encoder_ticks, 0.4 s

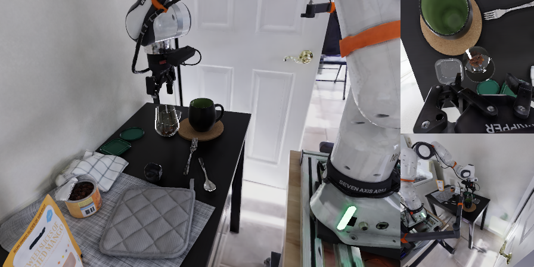R joints -10 25 -15 -109 9 134 -25, 575 -253 147, 0 0 -100, 10 100 0, 84. Camera 168 501 541, 29 -79 -54, -95 -32 -4
1937,2337,1874,805,2152,3575,1767,84

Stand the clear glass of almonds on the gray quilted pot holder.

1930,2378,1883,801,2169,3618,1756,84
